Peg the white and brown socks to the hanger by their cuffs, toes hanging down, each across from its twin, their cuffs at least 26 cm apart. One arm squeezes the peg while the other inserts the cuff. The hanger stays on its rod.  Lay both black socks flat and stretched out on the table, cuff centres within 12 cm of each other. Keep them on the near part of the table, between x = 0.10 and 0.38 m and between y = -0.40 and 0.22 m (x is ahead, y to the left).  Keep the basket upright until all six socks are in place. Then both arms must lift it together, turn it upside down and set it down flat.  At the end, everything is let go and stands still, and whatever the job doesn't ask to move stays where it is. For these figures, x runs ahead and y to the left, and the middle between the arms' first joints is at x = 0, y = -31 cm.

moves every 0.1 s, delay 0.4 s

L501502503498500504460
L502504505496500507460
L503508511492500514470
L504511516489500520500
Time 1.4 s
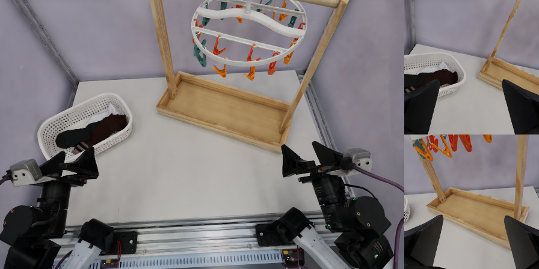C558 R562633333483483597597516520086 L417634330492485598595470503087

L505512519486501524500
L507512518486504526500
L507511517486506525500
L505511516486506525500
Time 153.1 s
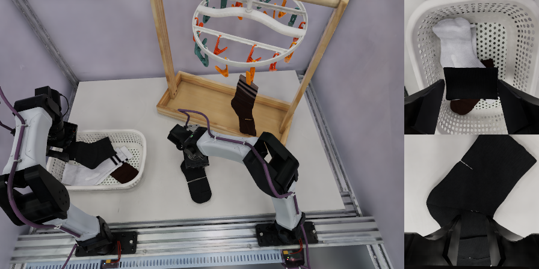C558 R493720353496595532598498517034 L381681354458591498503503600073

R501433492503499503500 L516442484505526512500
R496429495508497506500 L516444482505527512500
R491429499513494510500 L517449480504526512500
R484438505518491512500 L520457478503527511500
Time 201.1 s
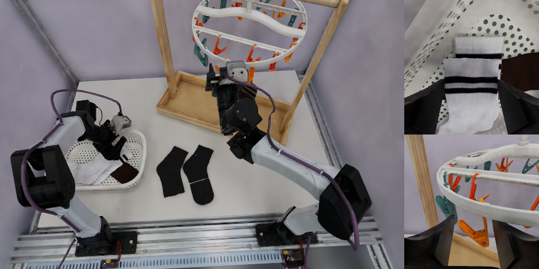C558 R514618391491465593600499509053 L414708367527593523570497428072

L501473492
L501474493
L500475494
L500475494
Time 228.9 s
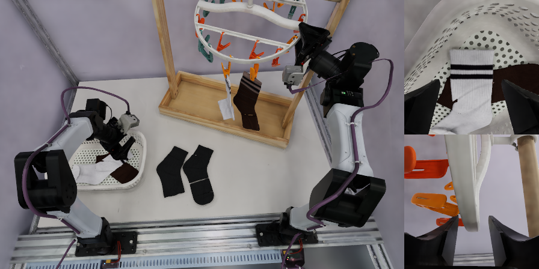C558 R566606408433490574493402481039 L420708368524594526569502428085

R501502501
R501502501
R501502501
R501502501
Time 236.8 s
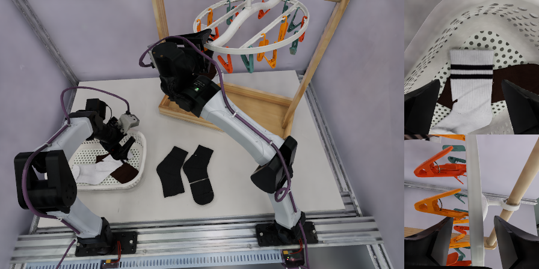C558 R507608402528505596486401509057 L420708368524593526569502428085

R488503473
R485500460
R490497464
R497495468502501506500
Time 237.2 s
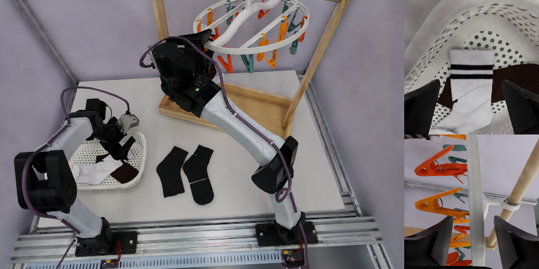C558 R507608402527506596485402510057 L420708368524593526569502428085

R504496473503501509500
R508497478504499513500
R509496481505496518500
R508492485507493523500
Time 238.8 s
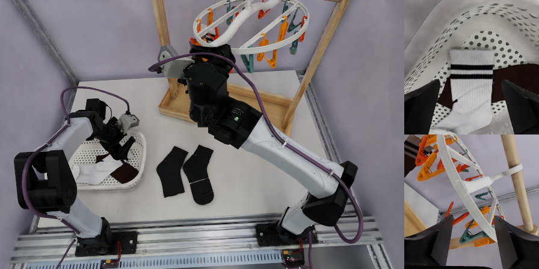C558 R513602380503499600542409498057 L420708368524593526569502428085

R510500499507488529500
R511501498507488529500 L499503500501499497500
R512502497507488530500 L498506499503498495500
R514503497507488530500 L498512498505497492500
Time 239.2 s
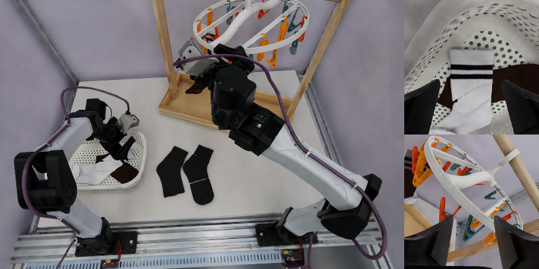C558 R520601379496494600564423497057 L420708368524593526569502428085

R514505497507488530500 L497513499507496491500
R515508496507487529500 L499510505508497493500
R515510495507487529500 L501507510508499495500
R515512495507487527500 L503505512507500497500
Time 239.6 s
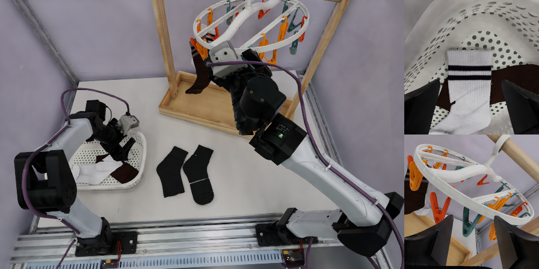C558 R527602377491487599581442499057 L420710367526593526570500428085

R512511495507488525500 L502505510505500498500
R508510497506489522500 L501506508503500498500
R503509499505490518500 L501506506
R500508500503491514500 L501507505
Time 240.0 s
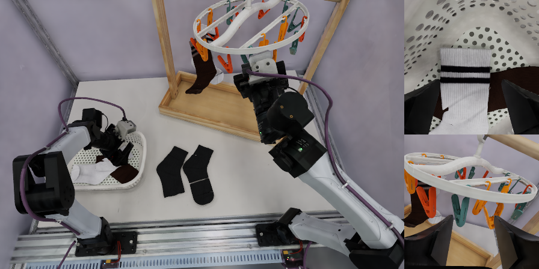C558 R537605374489479597594465503057 L419714365531591530572499430085

R499508501502492511500 L501508503
R498507502502493509500 L500509502
R498507503501494508500 L500509501
R498508504501495507500 L501509501
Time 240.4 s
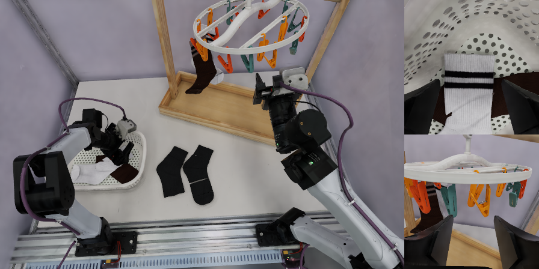C558 R544608371489471595599484507057 L420715367531589533571501430085

R498508504500496506500 L501509501
R499508504500496506500 L501509501
R498506505500496504500 L501508501
R497504505500497503500 L501508501
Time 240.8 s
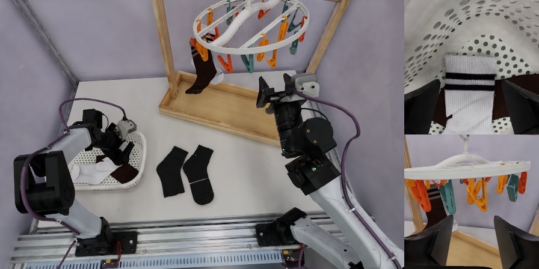C558 R546610369488468594599493511057 L420715368532589533571501430085

R495504506500497502500 L501507501
R494503506 L501507501
R493505508 L500506500
R494505508 L500503500
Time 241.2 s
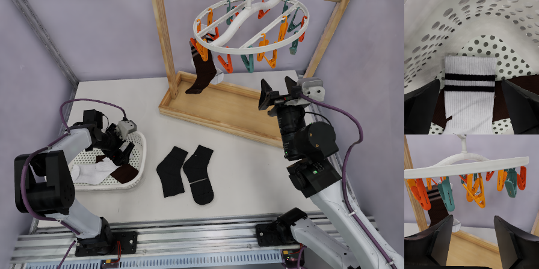C558 R547611369488467594599497512057 L420716368532589533571501430085

R495505508
R496505506
R498503503 L499502499
R500500501 L499502499
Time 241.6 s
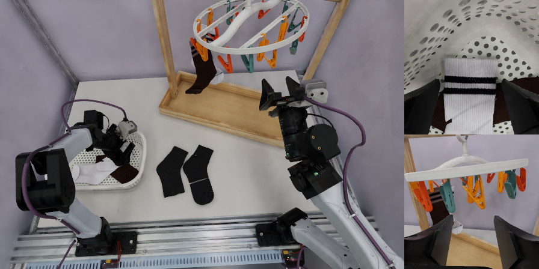C558 R547610368487465593599499513057 L420717368532589533571500430085

L499502499
L499501499
L499501499
L499501499
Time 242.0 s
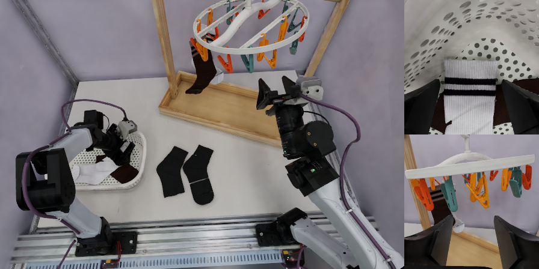C558 R545612370486466593599499515057 L420717368533588533571500430085

L499501499
L499501499
L499501499
L499501499
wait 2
L499501499
L499500499500500501495
L499500499500500501495
L499500499500500501492
L498500499500500501492
L498500500500500501492
L498500500500500502492
L498500500500500502492
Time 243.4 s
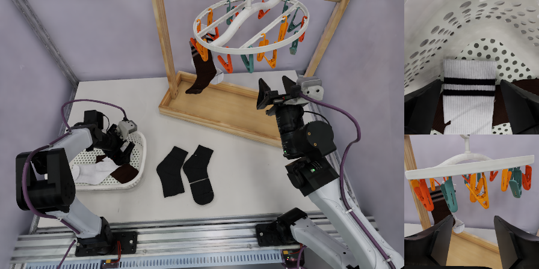C558 R546612370486466593599499515057 L421717368533588533572499431081

L498499501501500502492
L499499501501500501495
L498499501501500501495
L498499501501500501506
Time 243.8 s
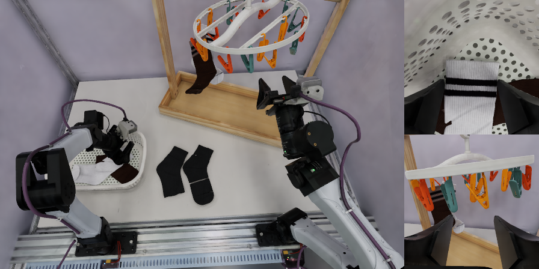C558 R546612370486466593599499515057 L421717368533588533572498431073

R500497504498498500495 L499496500
R500494510497496499495 L499492501
R500490519494493499500 L499485500
R498490526492489500500 L499477501500500500500
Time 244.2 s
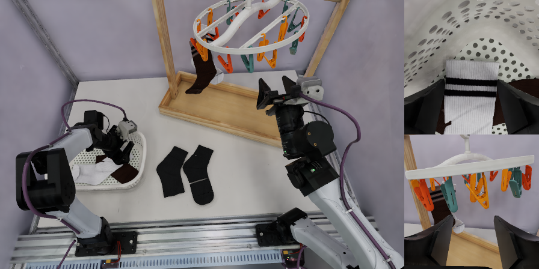C558 R546612370486466593599499515057 L421717368533588533572498431072

R491493531492489500500 L500467501
R486497533493489500500 L503457503
R481499530495491500500 L505449506503501497500
R484497524497494500500 L506447505504501496500
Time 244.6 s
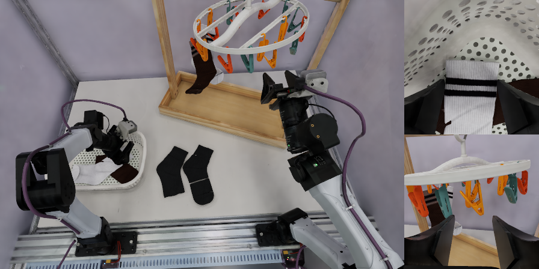C558 R548608374486467593599499515053 L420717367532589532572499431072

R490495518498496501500 L507451504503501495500
R495490507 L507464501503501495500
R497489501502498502500 L507468500502501495500
R498494499 L507470501503501495500
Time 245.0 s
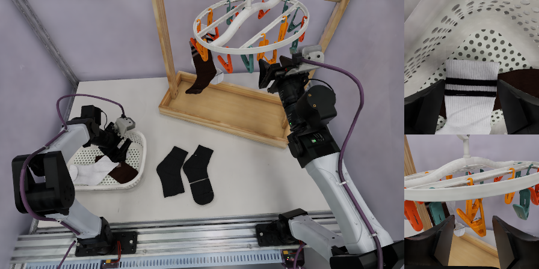C558 R545609385479474594598499522053 L419710367529591530573499431072

R498496499 L507467504504501495500
R498496498 L507466506505501495500
R498496498 L507467505505501495500
R498496499 L507468505505501495500
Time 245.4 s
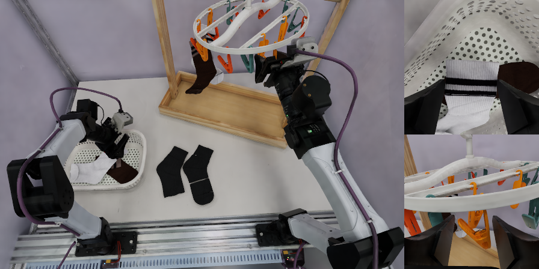C558 R543608389477476594597499523053 L419704367529591529573499432072

R498496499 L507469504505501495500
R499496499 L507469505505501495500
R499496499 L507472505505501495500
R500496499 L507475505505501496500
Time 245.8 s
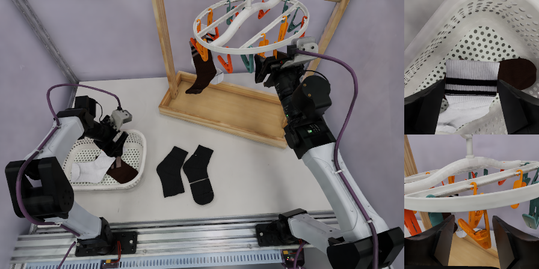C558 R543608389477476594597499523053 L419701367529591529573498432072

R500496499 L507478505505501495500
R500497499 L507479505505501495500
L507479506506501496500
L507479506506501496500
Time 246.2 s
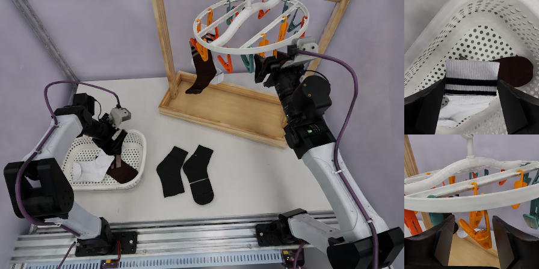C558 R543608388477475594597500524053 L419698367529591528573498432072

L507480506506501496500
L507486504504501496500
L507494501501501496500
L505500499499501497500
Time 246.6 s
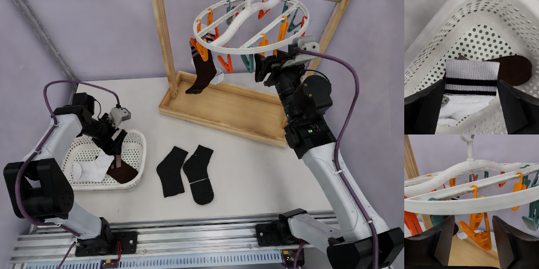C558 R543607388477474594597500524053 L418697367529591529573498432072

L503502499
L502503500
L500503500
L500503501
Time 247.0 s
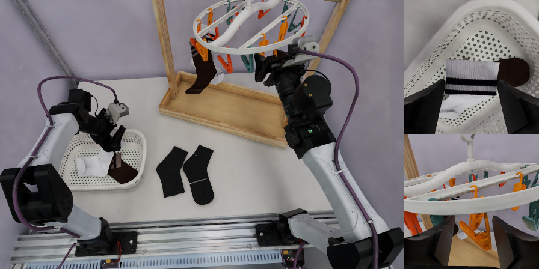C558 R543607388477474594597500524053 L420692368531589533572500431072

L499503501
L500503501
L499503501
L499502501
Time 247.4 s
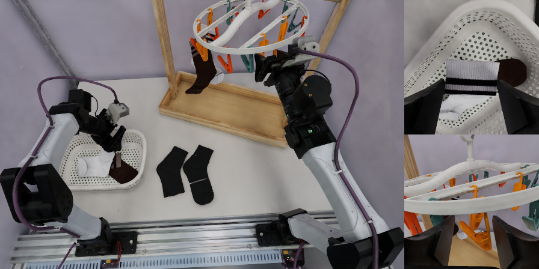C558 R543607388477474594597500524053 L420692368533589533572499431072

hold
hold
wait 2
R500501500500500499460 L501489501503501498500
R500501500500500499460 L501478501505502495500
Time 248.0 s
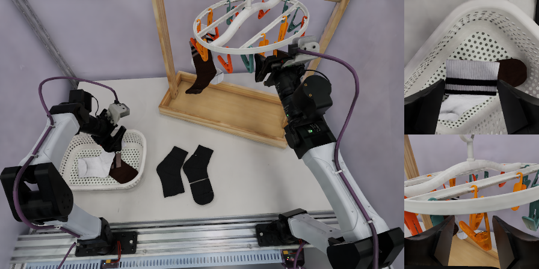C558 R543607388477474594597500524053 L420693368533589532572498431072

R500501500500500499460 L503463500508504492500
R500501500499500500483 L504452498510506489500
R500501500499500500486 L506448496510507488500
R501501500499500500486 L511446494511508487500
R500501500499500500486 L515447492510509486500
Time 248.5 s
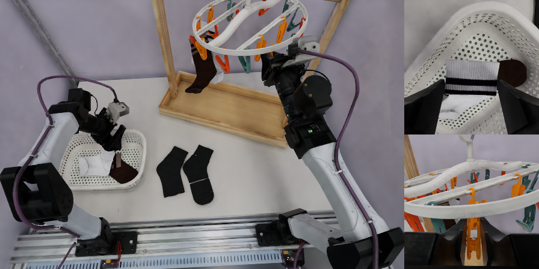C558 R543607388477474594597500524016 L420690369535588533572498430072

L517454490508509486500
L521453490509510484500
L525453490509510483500
L525457490509510484500
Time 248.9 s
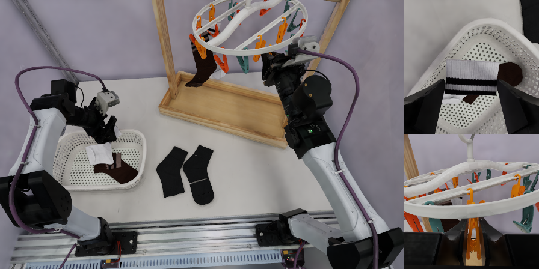C558 R543607388477474594597500524014 L420676371544580541569500427072

L529455491510510483500
L531454492510510482500
L529457492509509483500
L535458493509509482500
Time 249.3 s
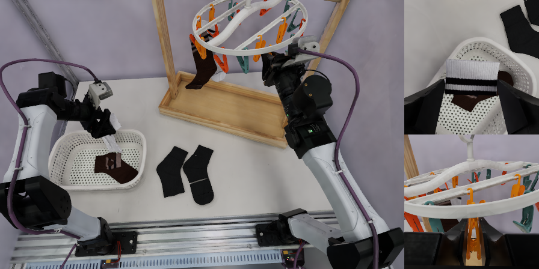C558 R543607388477474594597500524014 L425664371556570544563498422072

L540461492509509481500
L540465492508508482500
L544467494508508481500
L546473495507507480500
